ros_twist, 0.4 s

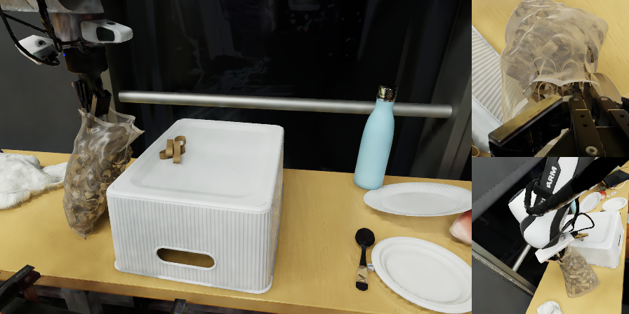R 616 193 196, -1 3 -100, 52 85 2, 10. Camera 88 -268 443, 86 25 -45, 29 -96 1

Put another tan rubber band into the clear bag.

twist: {linear: {x: -0.004, y: 0.005, z: -0.012}, angular: {x: 0.00, y: 0.00, z: 0.00}}
gripper: {position: 0.038}
